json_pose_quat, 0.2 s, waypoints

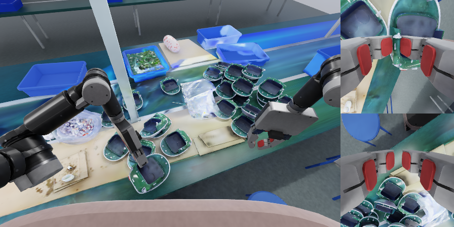R 370 -398 191, 0 1 -100, 26 97 1, 20. L 312 123 141, -25 -19 -95, -76 -57 31, 14. Base. Camera 77 1 808, 61 -1 -79, -1 -100 1
{"right": {"position": [0.370, -0.398, 0.191], "rotation": [0.002, -0.130, -0.992, -0.003], "gripper": 0.020}, "left": {"position": [0.312, 0.123, 0.141], "rotation": [0.143, 0.883, -0.441, -0.068], "gripper": 0.014}, "base": [0.000, 0.000, 0.000]}

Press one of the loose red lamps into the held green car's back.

{"left": {"rotation": [0.144, 0.883, -0.441, -0.068], "gripper": 0.013}, "base": [0.001, -0.010, -0.018]}
